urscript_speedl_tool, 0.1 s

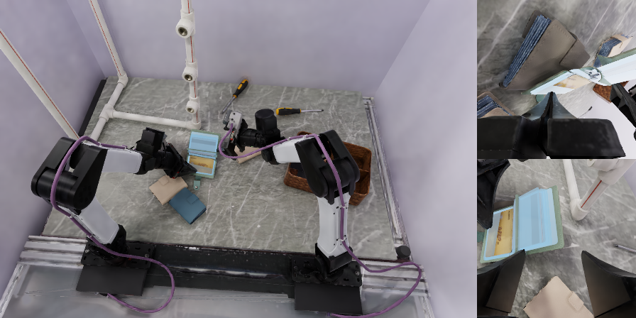R -38 821 581, -90 28 32, 27 -22 94, 80. L -141 878 494, 55 74 40, 58 -68 45, 0. Camera 910, 2 85 52, 100 -2 0

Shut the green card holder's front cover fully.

speedl(in_tool([-0.021, 0.014, 0.008, 0.00, 0.00, 0.00]), a=5) # right
rq_move(23) # right
speedl(in_tool([0.000, 0.000, 0.000, 0.00, 0.00, 0.00]), a=5) # left
rq_move(255) # left
